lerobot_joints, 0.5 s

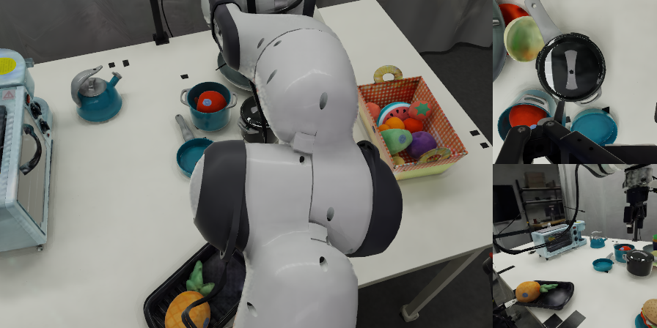R joints -32 42 18 -66 -11 106 -102, 699 -251 215, -2 3 -100, -100 5 2, 88. Camera 38 -3 926, 55 -16 -82, -28 -96 0
{"j1.pos": -31.6, "j2.pos": 42.3, "j3.pos": 17.8, "j4.pos": -66.0, "j5.pos": -10.5, "j6.pos": 105.7, "j7.pos": -102.2, "grip.pos": 100}

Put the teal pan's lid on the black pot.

{"j1.pos": -32.2, "j2.pos": 41.6, "j3.pos": 18.2, "j4.pos": -67.3, "j5.pos": -9.9, "j6.pos": 106.6, "j7.pos": -102.2, "grip.pos": 100}
